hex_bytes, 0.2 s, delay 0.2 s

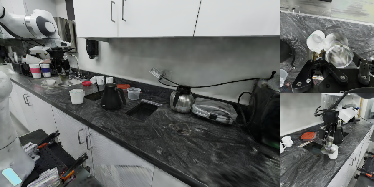R -511 163 732, 7 99 13, -92 1 40, 72. Camera 362, 2 34 94, 100 -7 0

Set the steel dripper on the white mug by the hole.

7F47B880D7FF7FF7F64C2
